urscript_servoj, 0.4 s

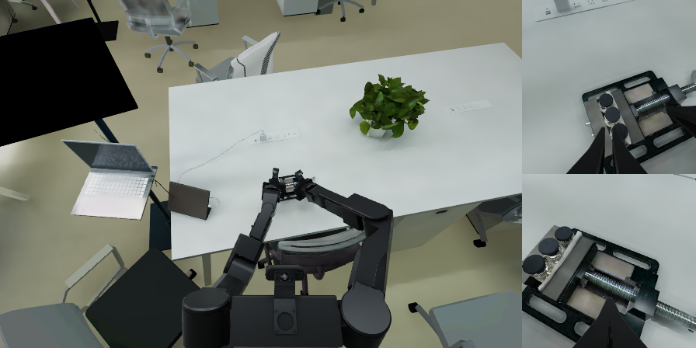R joints -70 24 108 -60 -88 -3 8, 629 -101 55, 62 45 -64, 59 -81 0, 0. L joints 34 10 -22 68 3 13 -53, 611 -6 101, 75 -16 -64, -19 -98 3, 7. Camera -82 46 1257, 55 1 -84, 0 -100 -1
servoj([-1.2298, 0.4222, 1.8832, -1.0435, -1.5379, -0.0482, 0.1479]) # right
rq_move(255) # right
servoj([0.5879, 0.1746, -0.3769, 1.1857, 0.0482, 0.2347, -0.9170]) # left
rq_move(238) # left

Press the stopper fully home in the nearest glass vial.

servoj([-1.2247, 0.4220, 1.8843, -1.0368, -1.5376, -0.0434, 0.1471]) # right
servoj([0.6353, 0.1893, -0.4379, 1.1072, 0.0590, 0.2884, -0.9195]) # left
rq_move(237) # left
